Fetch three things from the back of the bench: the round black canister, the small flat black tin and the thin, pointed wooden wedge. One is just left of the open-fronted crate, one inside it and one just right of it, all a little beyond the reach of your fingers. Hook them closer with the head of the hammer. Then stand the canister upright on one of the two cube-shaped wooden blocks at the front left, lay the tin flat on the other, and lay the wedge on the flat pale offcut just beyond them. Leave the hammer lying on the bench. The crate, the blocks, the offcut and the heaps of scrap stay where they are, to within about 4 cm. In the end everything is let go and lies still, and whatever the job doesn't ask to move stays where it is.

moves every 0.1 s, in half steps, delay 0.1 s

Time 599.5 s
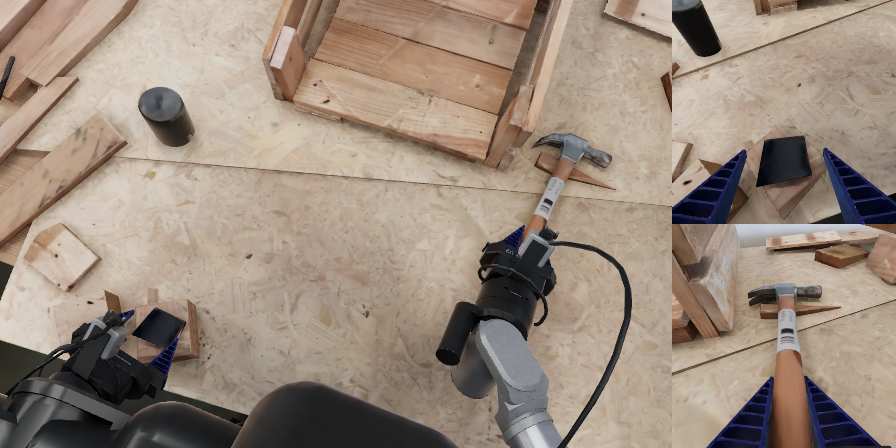C576 R580771316542544579588500453032e568705206 L429747274540564566586500449079e366650253

R469510435501500497490
R471514440
R471512440
R471506434
R473508440499498503490
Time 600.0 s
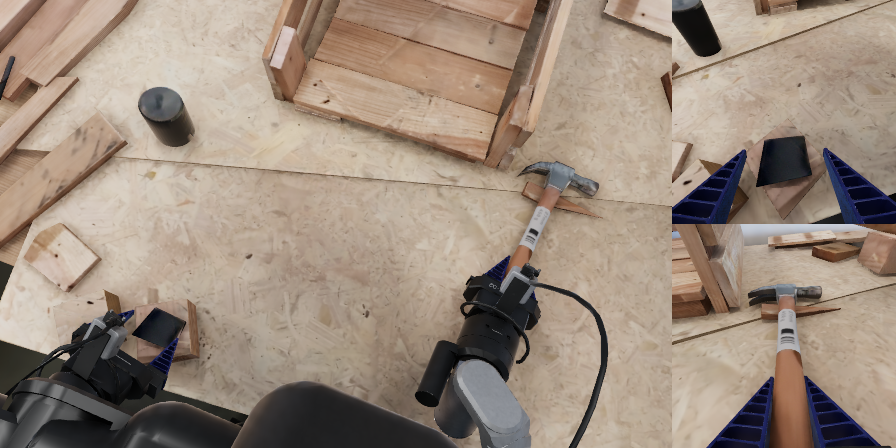C576 R573772302542543580589499454032e567707195 L429747274540564566586500449079e366650253

R474508439497496503490
R474508433
R474510439496498501490
R476510438496496501490
R476506430
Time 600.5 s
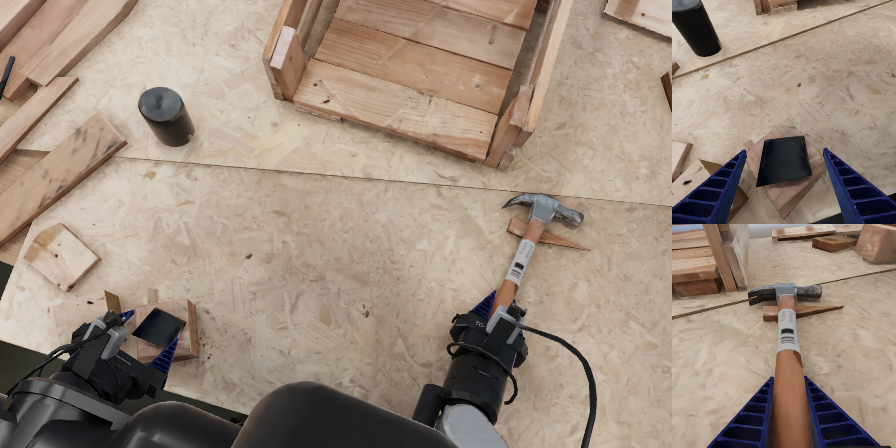C576 R567772288539544581590500456032e568706183 L429747274540564566586500449079e366650252

R478510436496498501490
R476510436498496501490
R476506430498494501490
R477512434
R479510435498496501490
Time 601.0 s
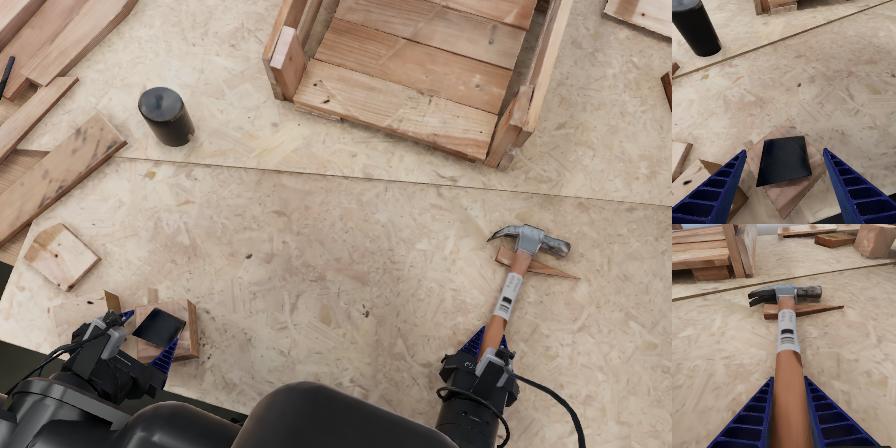C576 R562772273536544582592500460032e568702172 L429747274540564566586500449079e366650252

R479508427498494501490
R483510432
R484506442498496501490
R485504444498496501490
R490506459
